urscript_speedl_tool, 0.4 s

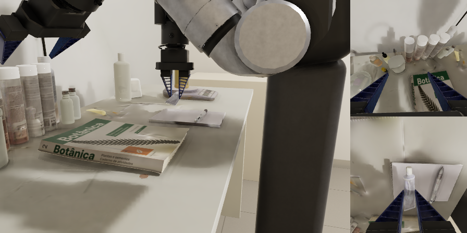R 1 176 920, 0 100 0, 98 0 -22, 28. L -267 27 538, -71 61 35, 42 -3 91, 103. Camera 244, 0 26 97, 100 0 0

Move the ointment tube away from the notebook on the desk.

speedl(in_tool([0.018, -0.016, 0.004, -0.01, 0.00, -0.01]), a=5) # right
rq_move(255) # right
speedl(in_tool([0.000, 0.000, 0.000, 0.00, 0.00, 0.00]), a=5) # left
rq_move(0) # left
